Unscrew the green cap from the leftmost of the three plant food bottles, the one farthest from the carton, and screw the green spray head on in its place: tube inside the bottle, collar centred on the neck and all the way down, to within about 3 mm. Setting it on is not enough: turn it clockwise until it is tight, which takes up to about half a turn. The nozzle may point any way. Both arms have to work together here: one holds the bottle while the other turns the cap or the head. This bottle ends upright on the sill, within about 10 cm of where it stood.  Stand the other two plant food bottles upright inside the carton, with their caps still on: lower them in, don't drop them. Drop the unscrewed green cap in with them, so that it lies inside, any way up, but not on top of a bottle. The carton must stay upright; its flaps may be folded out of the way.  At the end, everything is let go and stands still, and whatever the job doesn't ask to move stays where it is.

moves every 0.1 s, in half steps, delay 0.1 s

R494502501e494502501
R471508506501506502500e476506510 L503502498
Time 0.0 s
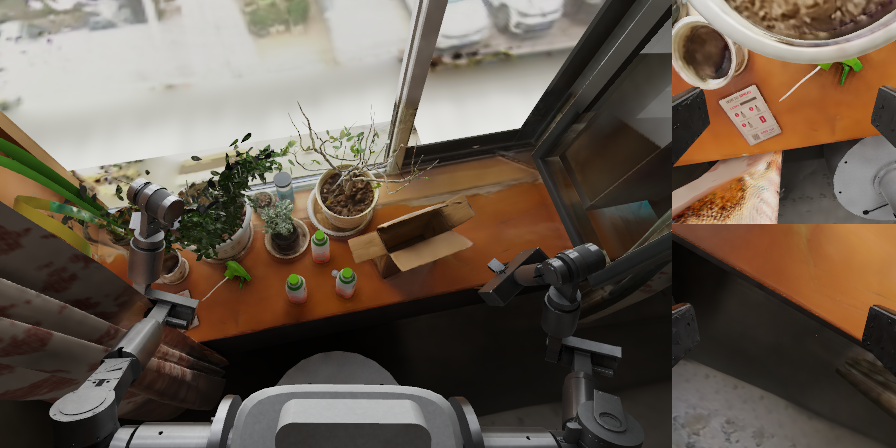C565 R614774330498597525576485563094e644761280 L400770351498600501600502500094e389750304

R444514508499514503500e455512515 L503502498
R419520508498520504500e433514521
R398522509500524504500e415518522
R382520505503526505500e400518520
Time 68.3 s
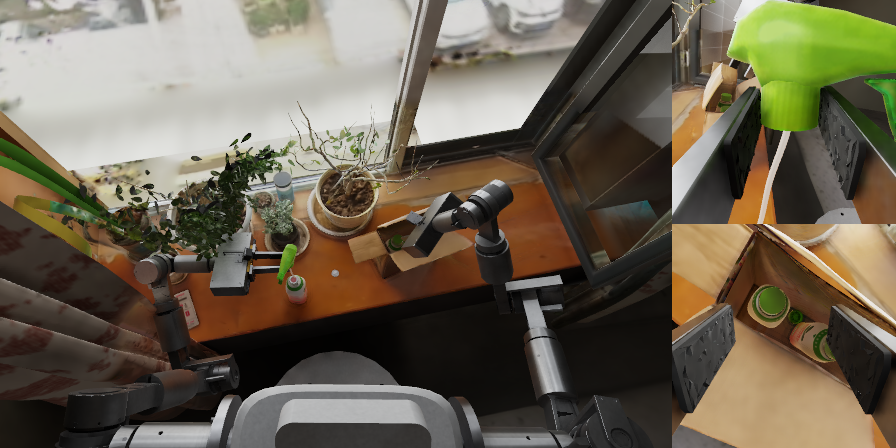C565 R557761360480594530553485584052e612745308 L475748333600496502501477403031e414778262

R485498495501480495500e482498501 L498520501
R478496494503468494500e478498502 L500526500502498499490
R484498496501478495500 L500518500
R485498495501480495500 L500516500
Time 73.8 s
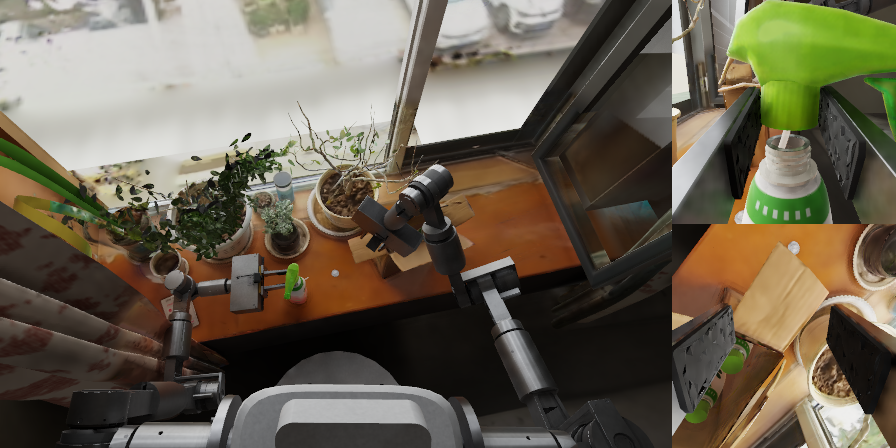C565 R530759352485598513419480555052e585737311 L475782333598479506506499400031e405781253

L499504503
L499504503
L500504500
L500504500
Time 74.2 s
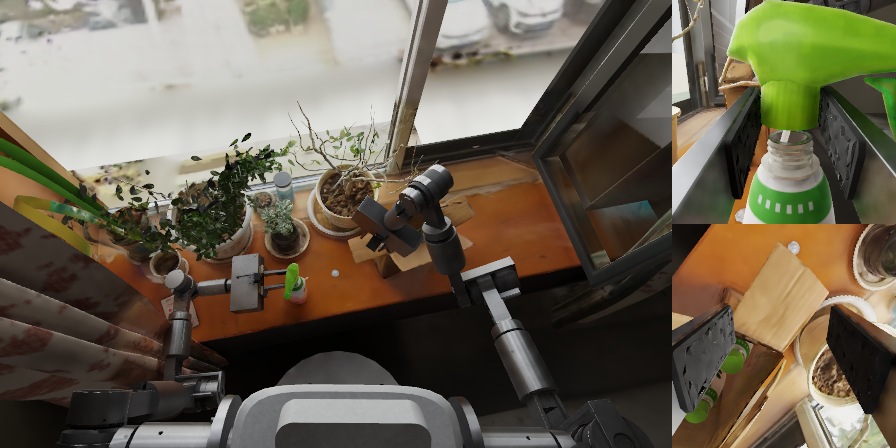C565 R530759352485598513419480555052e585737311 L475783333598479506506499400031e405781253

L500504500
L500504500
L500506500
L500506500
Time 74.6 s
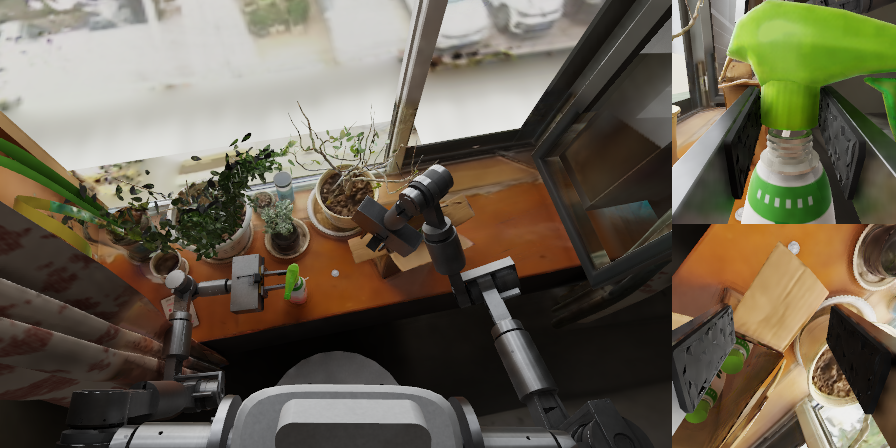C565 R530759352485598513419480555052e585737311 L475784333598479506506499400031e405781254

L500504500
L500504500
L500504500
L500506500
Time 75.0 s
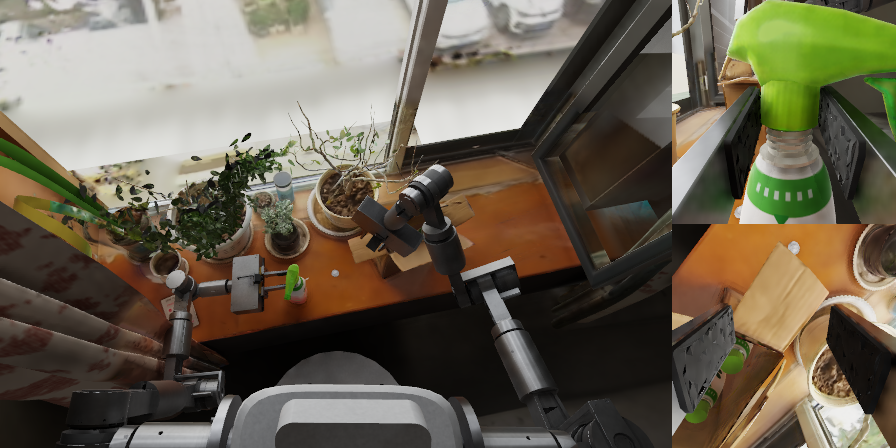C565 R530759352485598513419480555052e585737311 L475784333598479506506499400031e405781254

L500506500
L500504500
L500504500
L500506500
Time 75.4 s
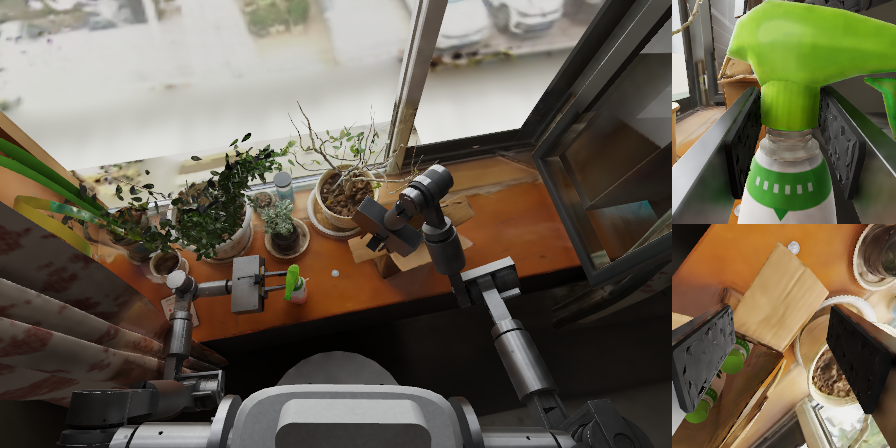C565 R530759352485598513419480555052e585737311 L475785333598479506506499400031e405781254

L500506500
L500504500
L500504500
L500504500
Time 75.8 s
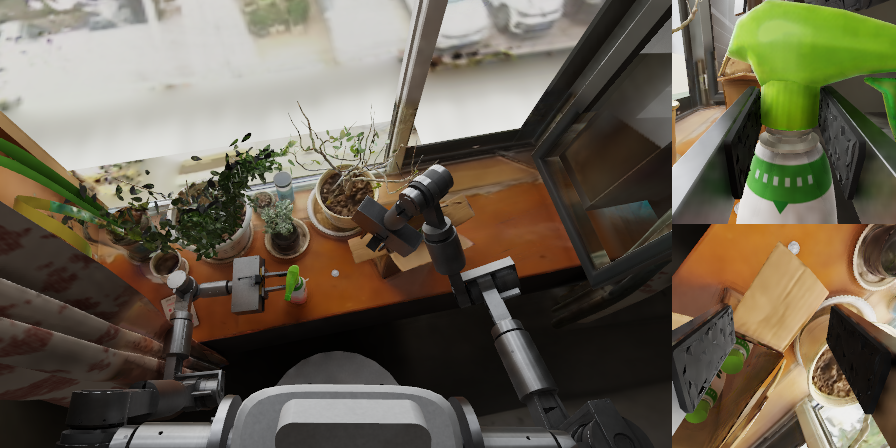C565 R530759352485598513419480555052e585737311 L475786333598479506506499400031e404781254

L500506500
L500506500
L500506500
L500506500
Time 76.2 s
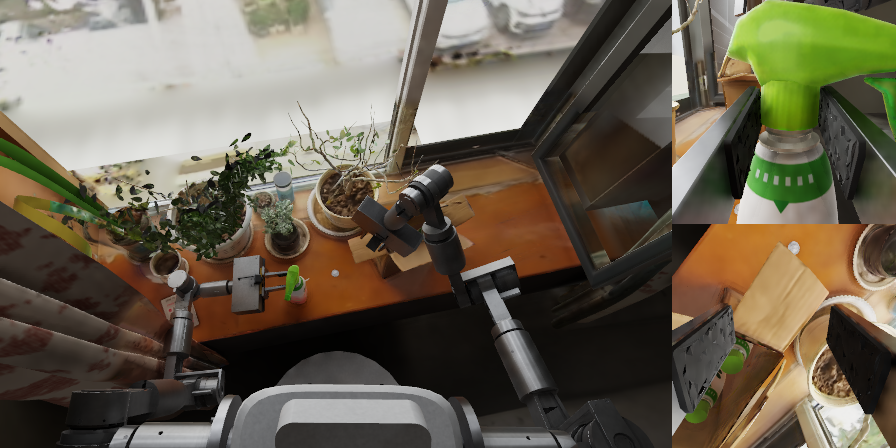C565 R530759352485598513419480555052e585737311 L475786333597479506506499400031e404780255

L500500500
hold
hold
hold
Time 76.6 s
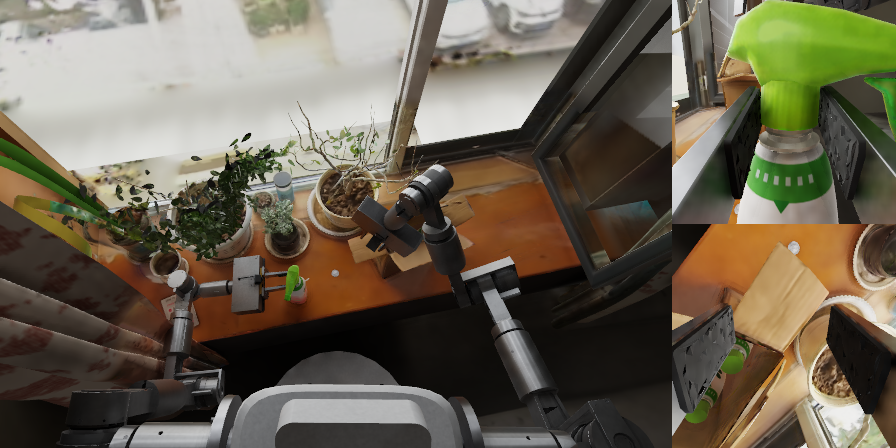C565 R530759352485598513419480555052e585737311 L475786333598479506506500400031e404780255

hold
L498510501500500500539
L498520504500500500539
L498524504500500500529
L497524502500500500505
L498518501
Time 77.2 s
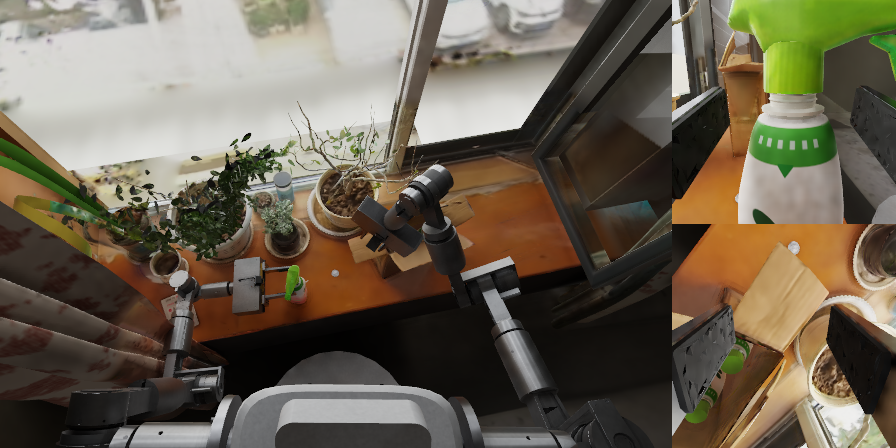C565 R530759352485598513419480555052e585737311 L475792333598479506506499400070e404780257

L500518500500500507500
L502526499500500512500
L502522499501500509500
L503520498498500508500
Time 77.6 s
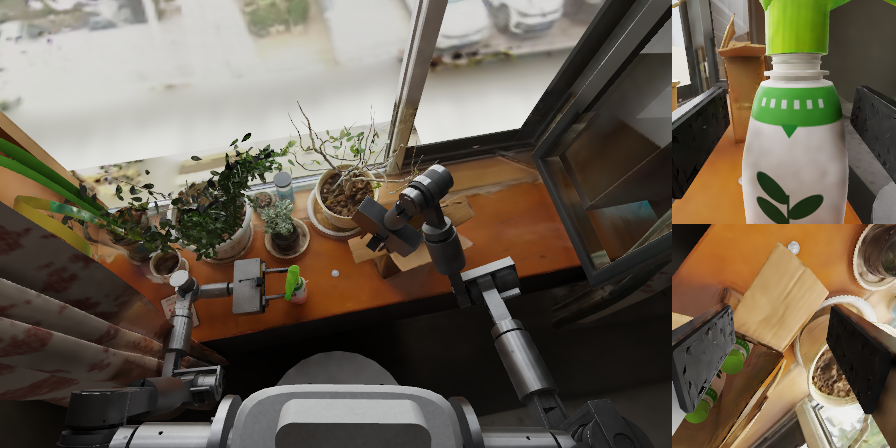C565 R530759352485598513419480555052e585737311 L475796333599485507507500400070e403780257

L503522498499500510500
L503520498499500510500
L504518500501500509500
L504518500501500509500
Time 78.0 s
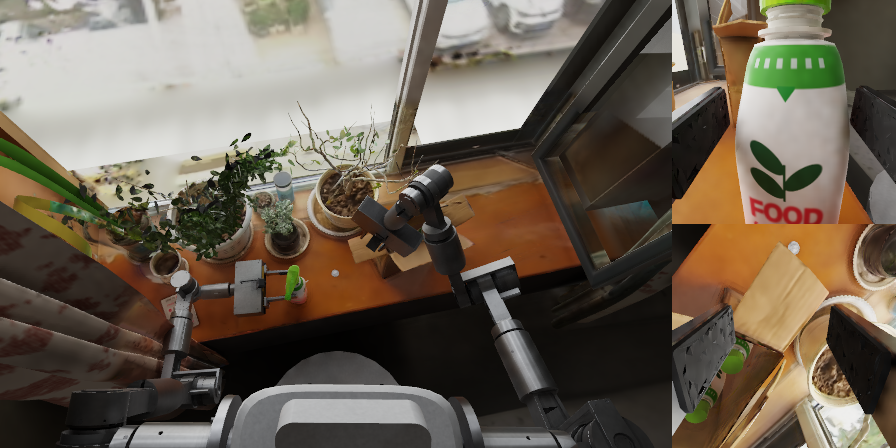C565 R530759352485598513419480555052e585737311 L475801333599492507507500400070e402780256

L504516500498500508500
L504514500500500507500
L504514500501500506500
L504512500500500507500
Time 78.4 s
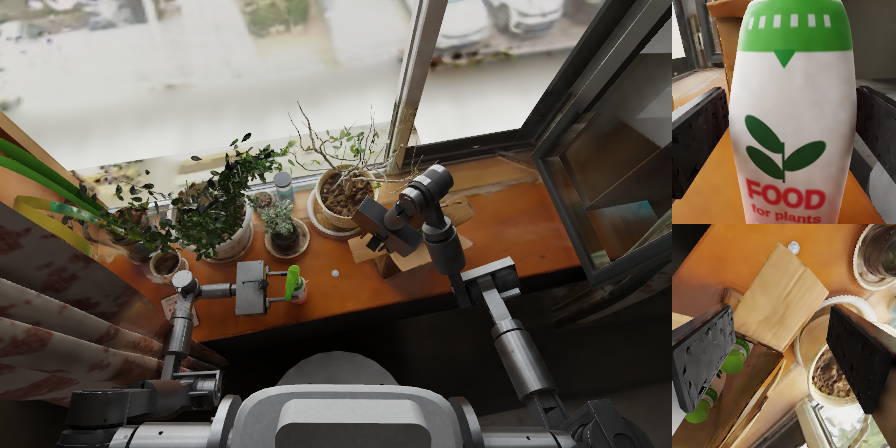C565 R530759352485598513419480555052e585737311 L476804333600498507507500400070e402780255

L504510500
L504510500500500504500
L503508501
L503508501500500504500
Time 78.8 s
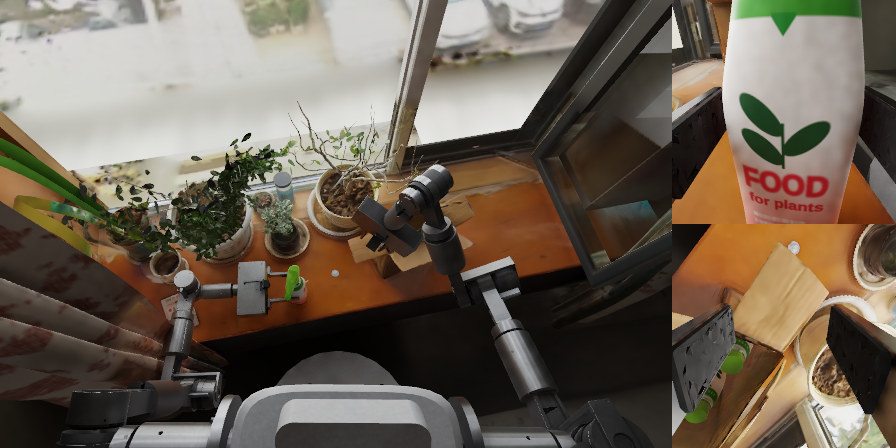C565 R530759352485598513419480555052e585737311 L477807333600502507507500400070e402780255

L503506501
L503504501499500503500
L503504501
L502504499499502503500
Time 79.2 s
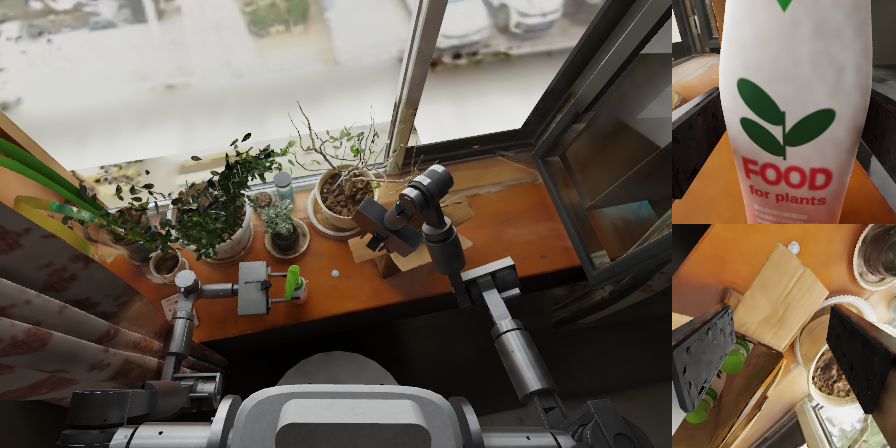C565 R530759352485598513419480555052e585737311 L477808333600505507507501400070e402780254

L502504499
L502504499
L503504501499500503500
L503504501
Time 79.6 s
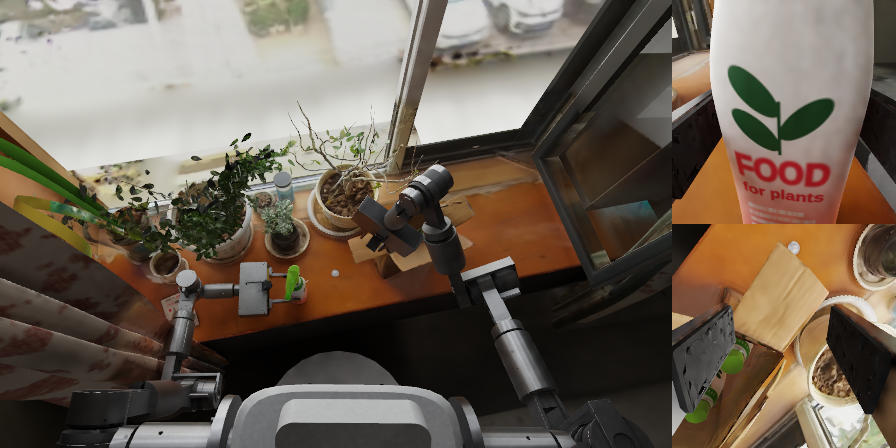C565 R530759352485598513419480555052e585737311 L478810333600507506506500400070e402780255

hold
L502502499501500502500
L503504501
L503504501499500503500
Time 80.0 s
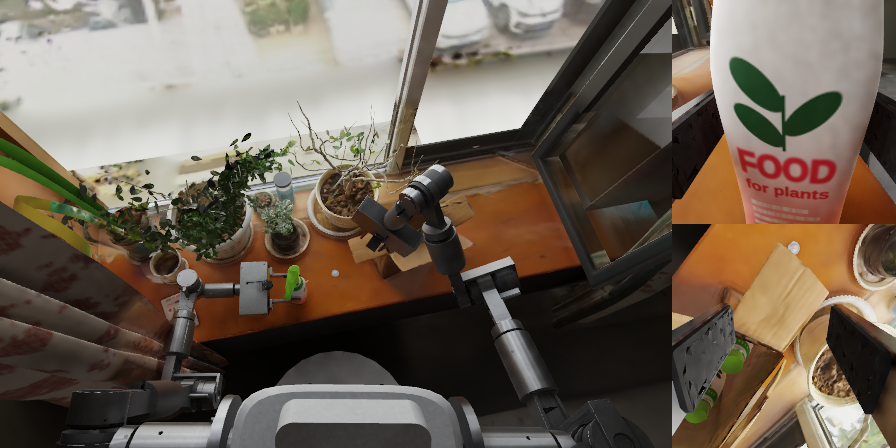C565 R530759352485598513419480555052e585737311 L478810333599508506506500400070e402780255

L502504499
L502502499
L503502501501500502500
hold
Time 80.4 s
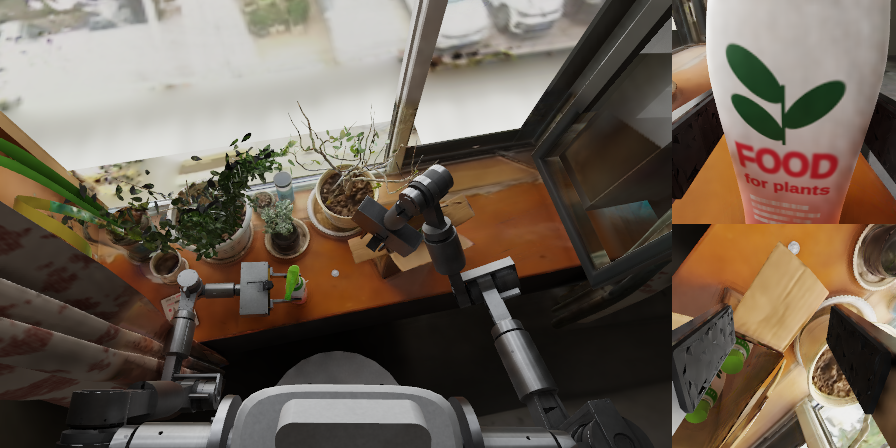C565 R530759352485598513419480555052e585737311 L478811333599510507506500400070e402781254

hold
hold
hold
L500500500500500500460
L500500500500500500460
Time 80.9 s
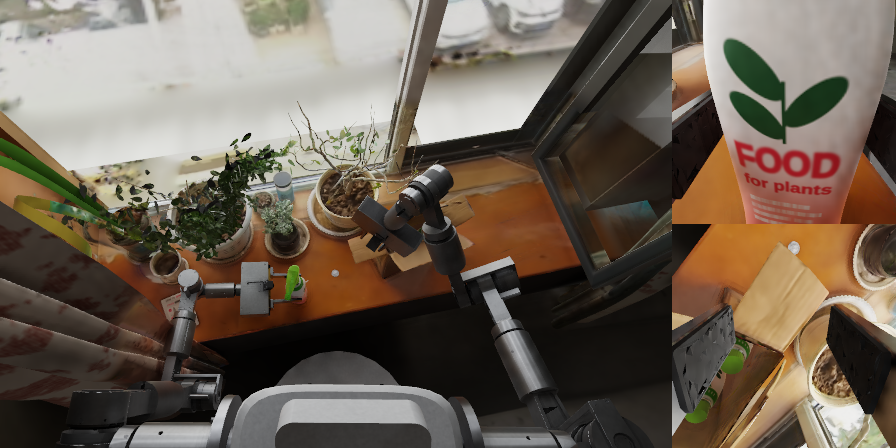C565 R530759352485598513419480555052e585737311 L478811333599510506506501400058e402781254

L500500500500500500460
L498500501500500500460
L500500500500500500460
hold
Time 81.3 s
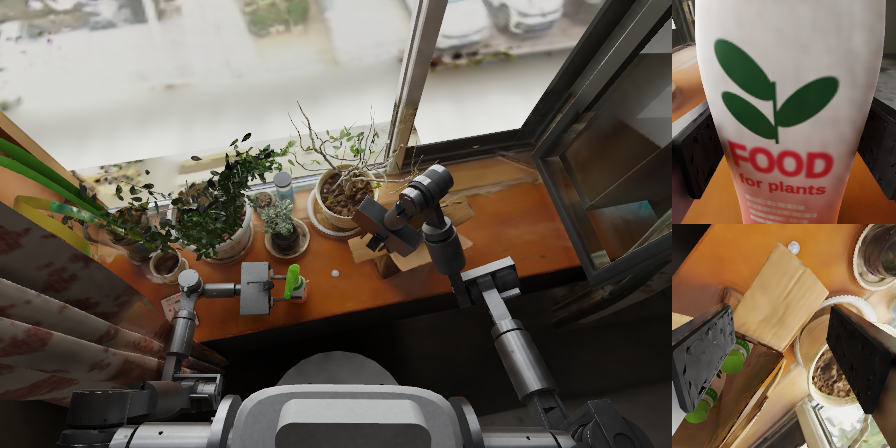C565 R530759352485598513419480555052e585737311 L478811333599510506506501400057e402781253

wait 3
L503488498507500508490
L505476497514500515490
L510476494517500520490
L513476495520500523490
L509490495510500513490
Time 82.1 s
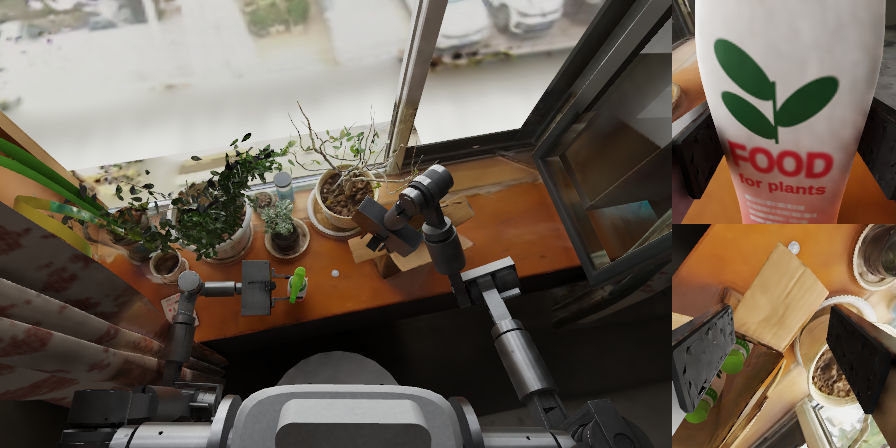C565 R530759352485598513419480555052e585737311 L480807332597524508505514401057e403782249

L503498498
L500498500
hold
hold
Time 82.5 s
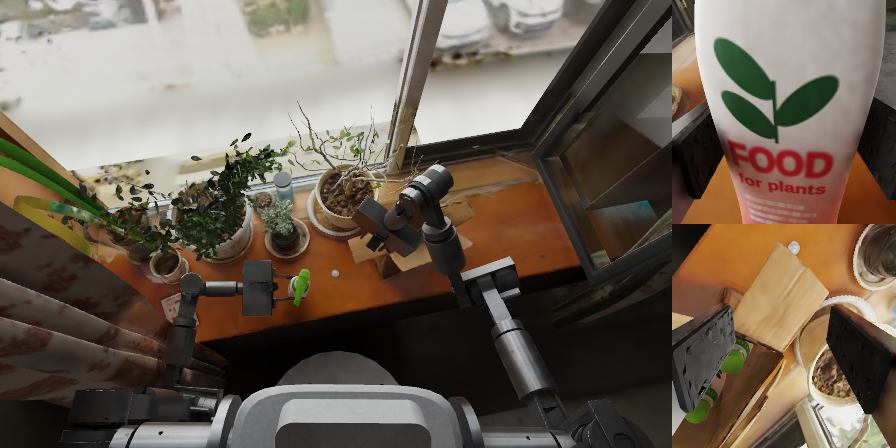C565 R530759352485598513419480555052e582737310 L480807332596526508505514401057e403782248

hold
R469504491500490500500e484498496
R395516460503470498500e438494486
R321528425506450494500e391488469
R290532396508440493500e369482455
R314526389510446494500e383480451
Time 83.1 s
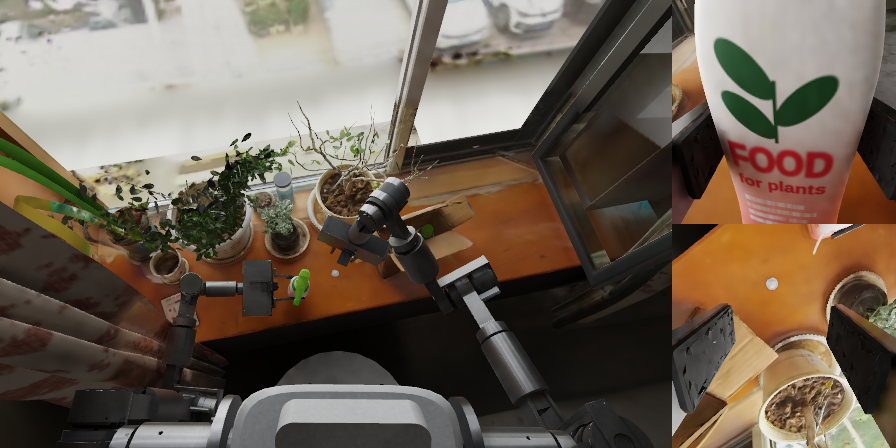C565 R499764338484598512405482526052e569735307 L480807332596525509505514401057e403782248

R382516421509466495500e425486463
R452504466503486498500e468492484
R494500497e483508482
Re483514480
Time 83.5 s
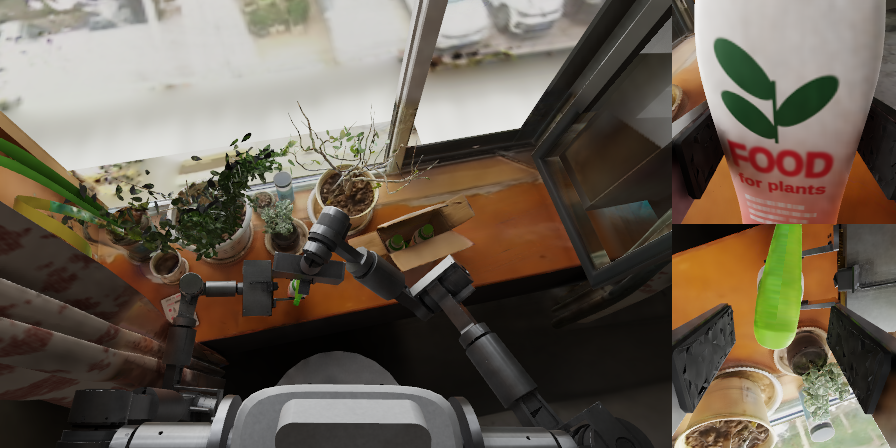C565 R483766327484598513402483509052e558731303 L480807332596525509505514401057e403782248

Re482514478
Re482516478
R501510502498506501500
R500518504497512502500
R499518503498514501500
R499516503498512501500
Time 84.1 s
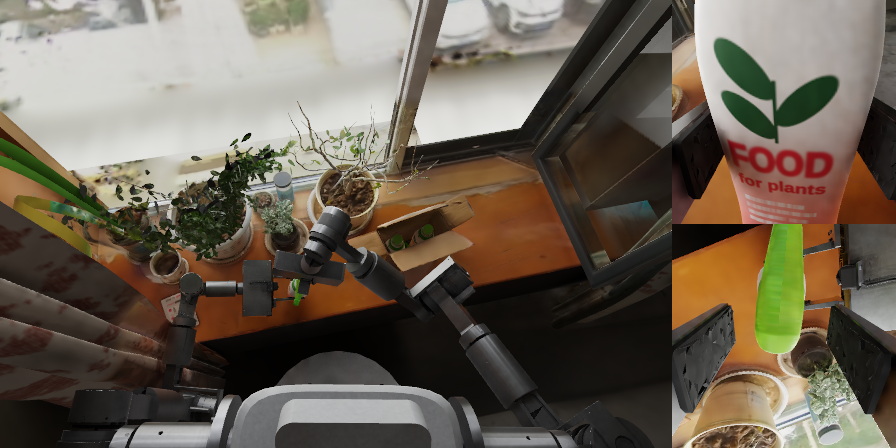C565 R483768328484598513403482517052e558733303 L480807332596525509505514401057e403782248

R499516503498510501500
R500510500498508501500
R500508500
R498510501
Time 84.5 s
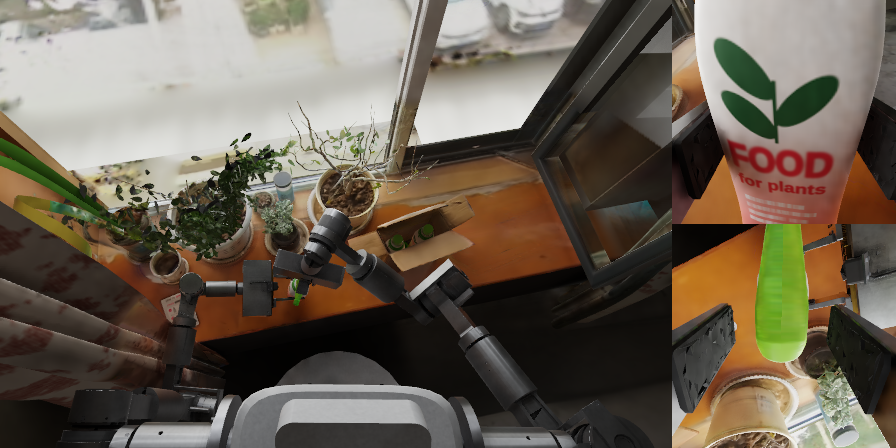C565 R483771328484598513404482522052e558734302 L480807332596525509505514401057e403782248

R499512503
R499510503
R498508501
R498508501
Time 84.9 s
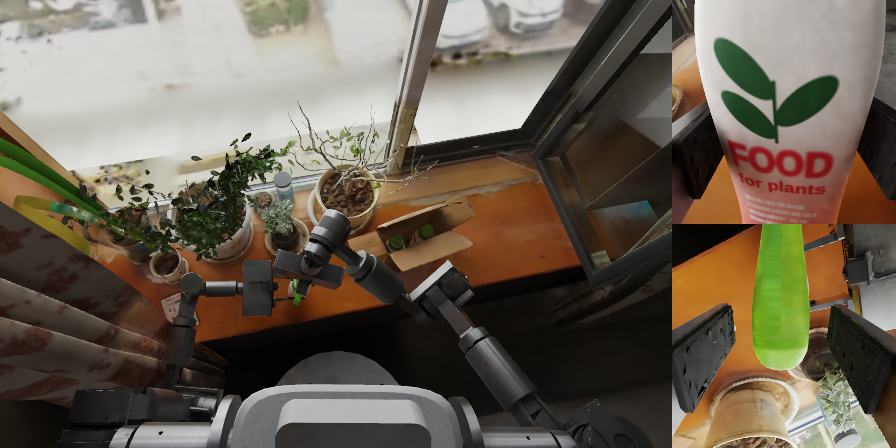C565 R483773329484598512404482522052e558735301 L480807332596525509505514401057e403782248

R498508501
R498506501e494508490
R498506501e494508490
R500506500
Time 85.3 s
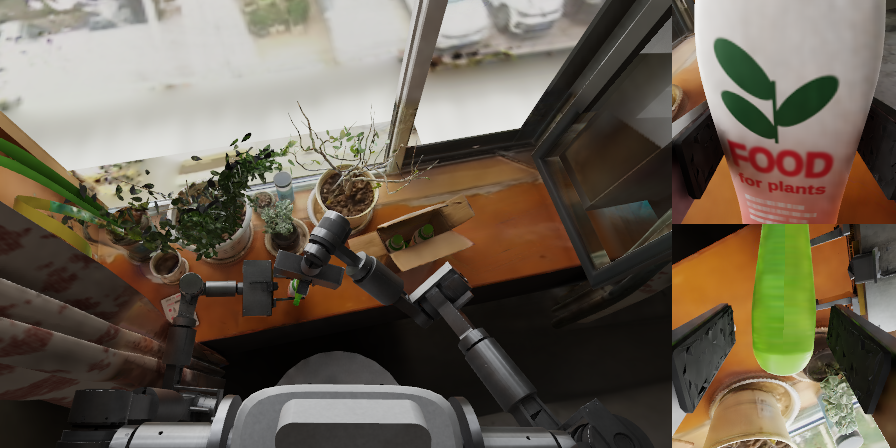C565 R483775329485598513404482523052e558736300 L480807332596525509505514401057e403782248

R500504500
R498504501
R498504501
R500506500
